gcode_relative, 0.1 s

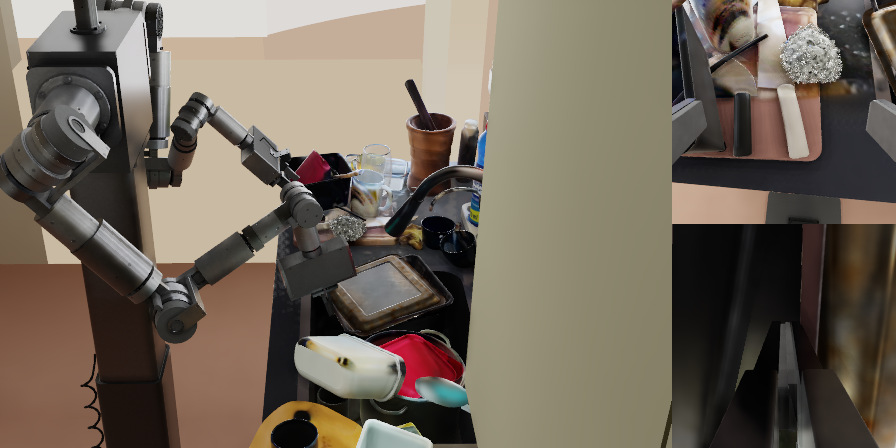R 485 -160 4, 23 7 -97, 93 28 24, 0. L 403 150 151, 69 6 -72, 8 -100 0, 80. Camera 486 -1777 1131, 1 87 -49, 100 -1 0

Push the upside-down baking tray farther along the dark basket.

T1 G91 G1 X-1.9 Y2.6 Z-0.9 A-0.1 B0.1 C-0.1 S0.0
T2 G91 G1 X0.0 Y0.0 Z0.0 A0.0 B0.0 C0.0 S79.9
